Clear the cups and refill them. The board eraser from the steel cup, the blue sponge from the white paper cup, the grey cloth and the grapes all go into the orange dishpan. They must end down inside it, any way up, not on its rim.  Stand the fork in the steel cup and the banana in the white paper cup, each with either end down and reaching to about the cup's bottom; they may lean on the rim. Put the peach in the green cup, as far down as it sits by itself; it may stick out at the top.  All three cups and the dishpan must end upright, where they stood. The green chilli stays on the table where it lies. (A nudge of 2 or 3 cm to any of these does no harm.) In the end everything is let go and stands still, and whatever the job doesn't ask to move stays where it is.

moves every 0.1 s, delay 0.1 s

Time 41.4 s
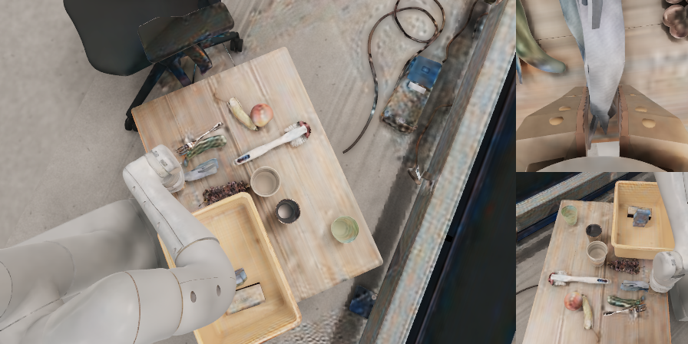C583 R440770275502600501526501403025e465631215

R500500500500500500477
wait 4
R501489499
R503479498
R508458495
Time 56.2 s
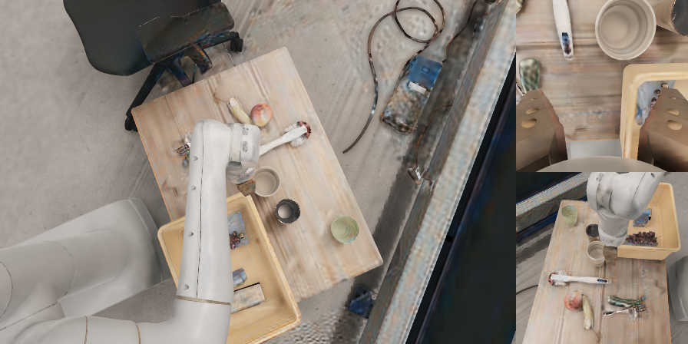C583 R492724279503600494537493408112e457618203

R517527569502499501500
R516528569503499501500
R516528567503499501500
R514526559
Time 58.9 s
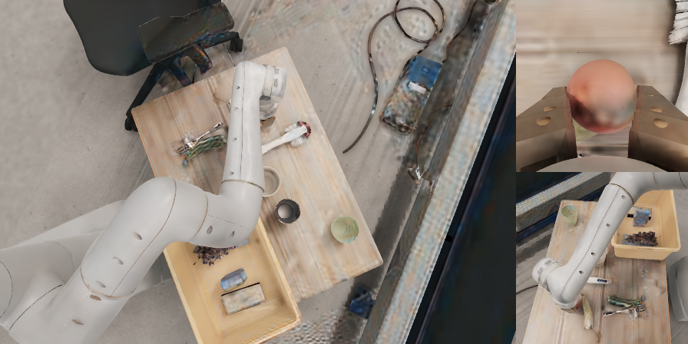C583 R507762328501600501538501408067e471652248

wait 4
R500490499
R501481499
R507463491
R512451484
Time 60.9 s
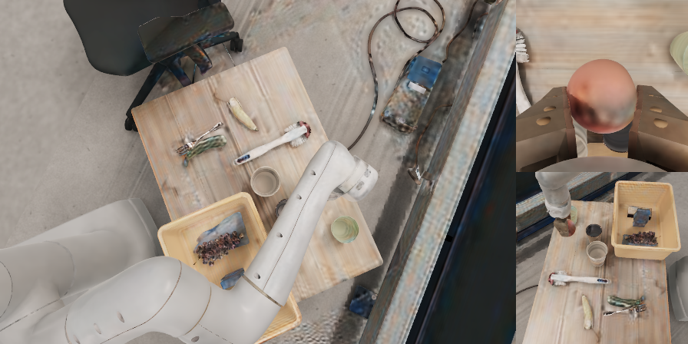C583 R549733266501600502539501408067e473642210

R538495441
R538500441
R529518453
R521534465
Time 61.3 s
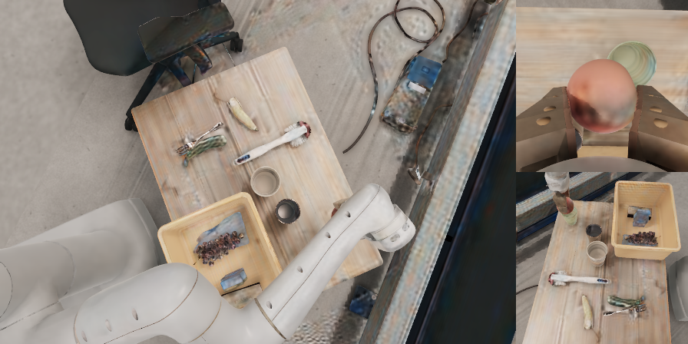C583 R564731244502600501539501408067e476648205

R510538482
R504534491e504513502
R501522497e502504504
R500514498
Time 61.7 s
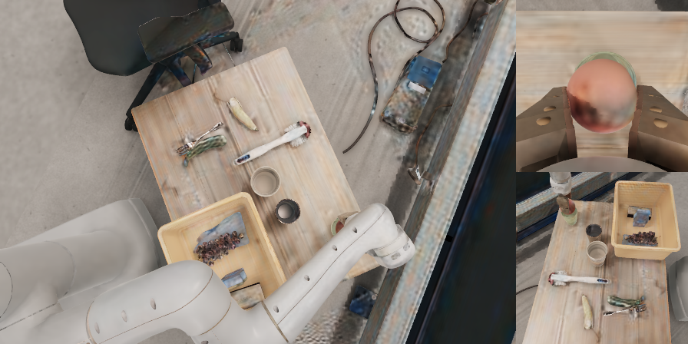C583 R569743236501600502538501407067e478656204

R500510502
R499510502
R499505501500500500534
R499502501500500500534
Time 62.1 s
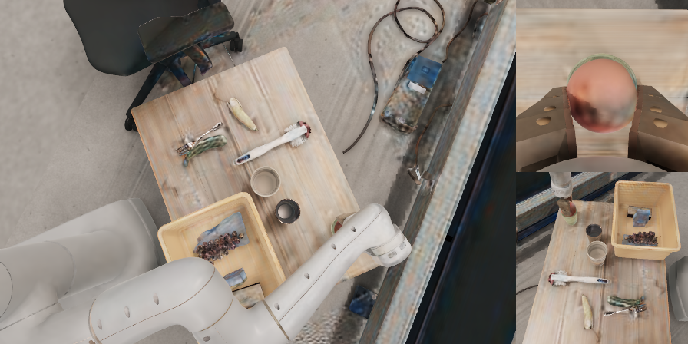C583 R569747236501600501538501407070e479658205

R500500501500500500528
R500499501500500500509
hold
hold
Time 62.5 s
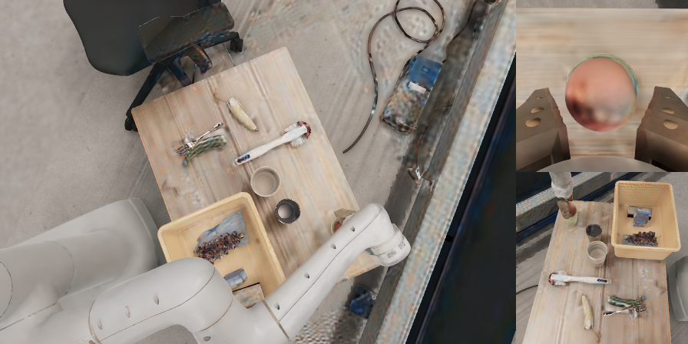C583 R568748236501600501538500408100e479657205

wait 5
R500484500
R500469500
R497450507500502498500
R492441513499505498500
R479456530497511497466
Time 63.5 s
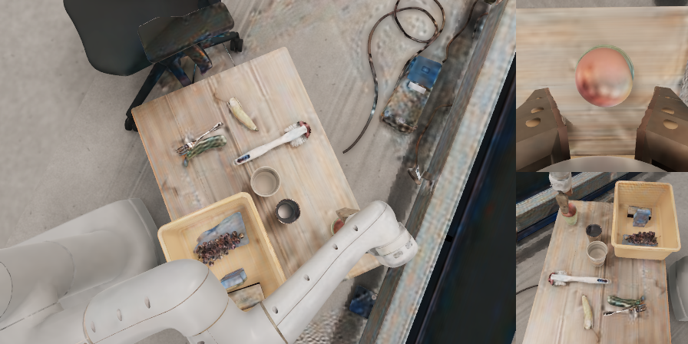C583 R567735237501600500535499406100e477651205

R468479543496516496466
R458497555496517496479
R456505558496519496500e484467530
R453511561496519495500e486473536
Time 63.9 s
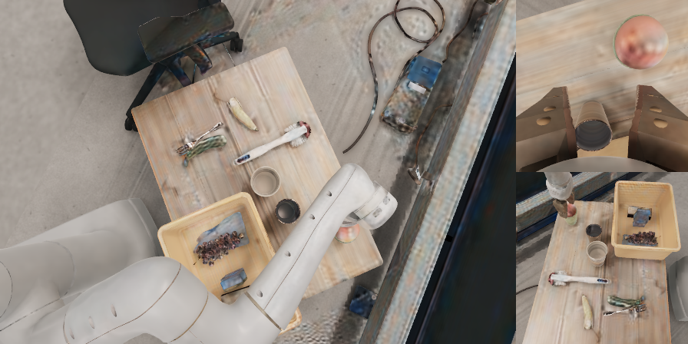C583 R553729253505600493508492401067e471636211

R453511561495519494500
R452512561496519494500
R453513561496518494500
R452514561497518494500
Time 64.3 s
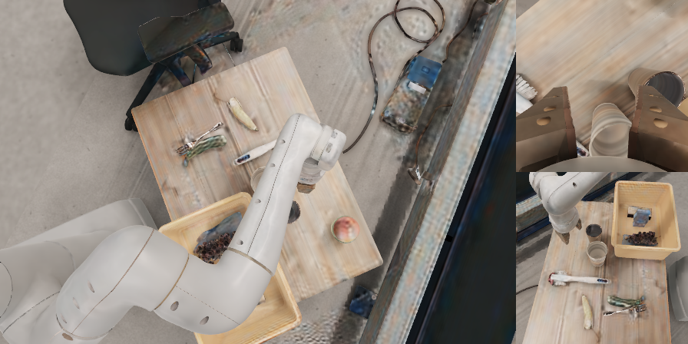C583 R535735275509598483474486404067e466629226

R451514563497519493500
R451515562497519492500
R451516561496518492500
R451518558496518492500
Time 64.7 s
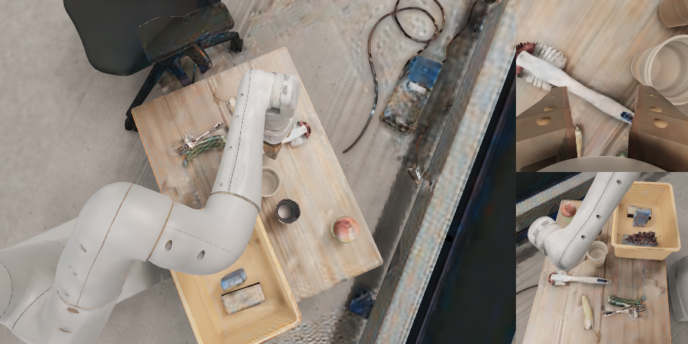C583 R516740298514596475444487418067e462629246

R451518559497518492500
R452518558497518492500
R453518556497517492500
R458518549497514492500
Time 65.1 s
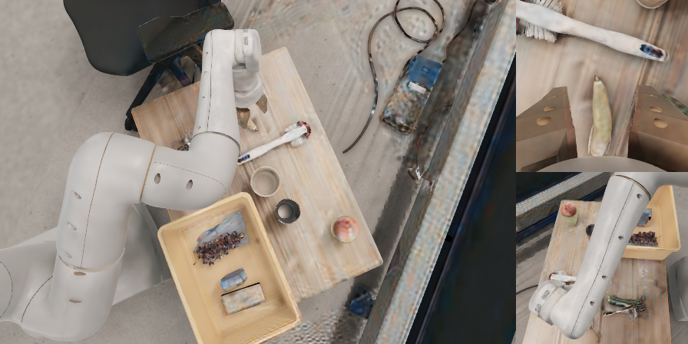C583 R497745320517593467420493440067e455635268

R464517542498512493500
R474517529498509495500
R481518520498506496500
R490512509499503498500e488507517
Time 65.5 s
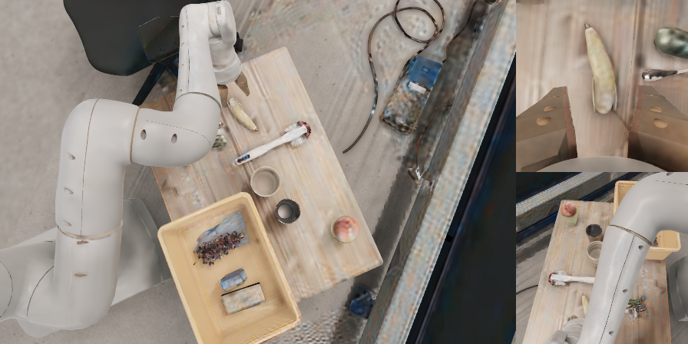C583 R484751335519590462411500455067e447642284

R496506503e492500508
hold
hold
hold
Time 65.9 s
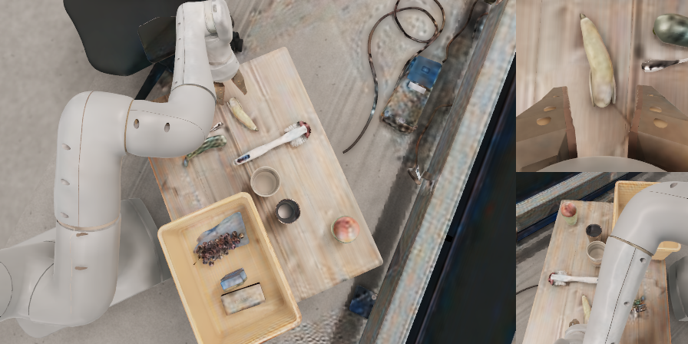C583 R483753337520590461410501456067e444644288

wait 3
R501515497
R502529494
R504533491
R504530491
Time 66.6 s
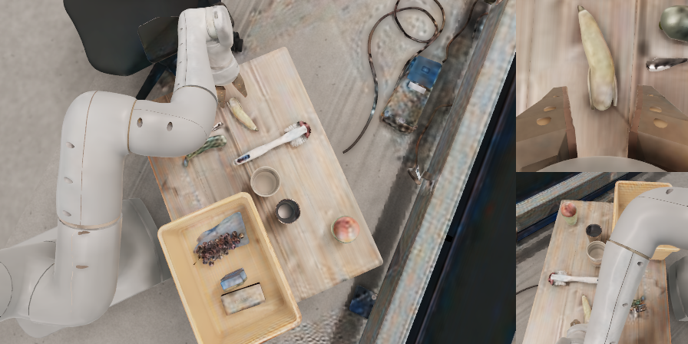C583 R483760336520590461410501456067e445646288

R503522494
R502515495
R501507498500500500460
R501502499500500500460
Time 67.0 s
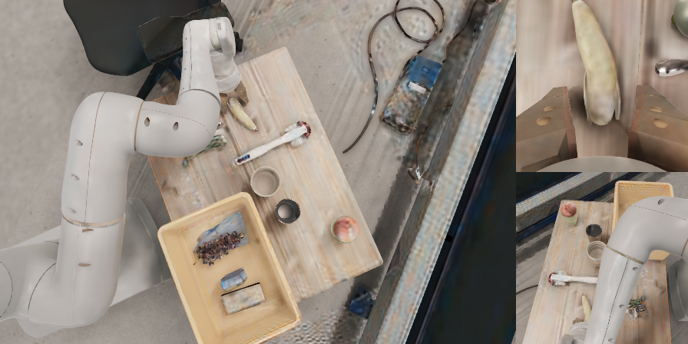C583 R484767334520590461410500456060e446651289

R501501499500500500460
R501501499500500500466
R501500499500500500467
R501500499500500500468
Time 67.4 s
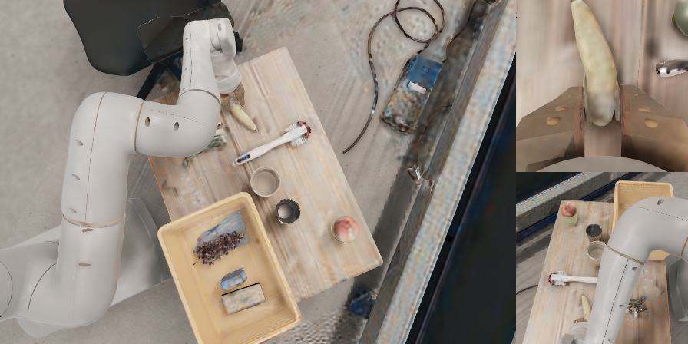C583 R484768334520590461410500456034e446651289

R501500499500501500468
R501500499
R500501499e497498502
Re497498503
hold
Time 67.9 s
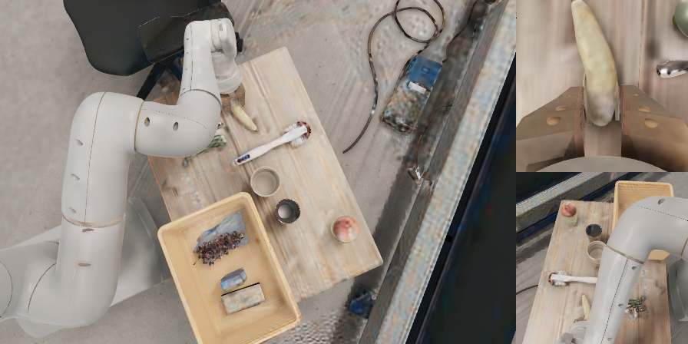C583 R484768334519590461410500457033e446651289

hold
hold
R500490500
R500480499
R503459496505501501490
